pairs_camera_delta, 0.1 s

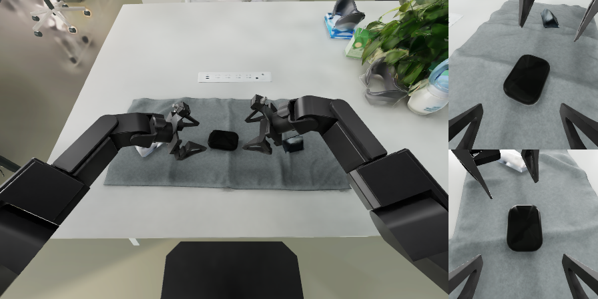R 67 -47 572, -76 23 61, 14 -86 49, 93. L -75 -40 590, 80 6 59, 29 83 -48, 90. Base. Camera 557, -1 -49 -87

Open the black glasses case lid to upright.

R: position x=-10 y=+0 z=+11 rotation rx=-0.2 ry=+0.2 rz=+0.0 grip=-9 | L: position x=+7 y=-2 z=+3 rotation rx=+0.6 ry=+0.1 rz=-0.5 grip=-7 | base forward=+0 left=+0 turn_left=+0.0
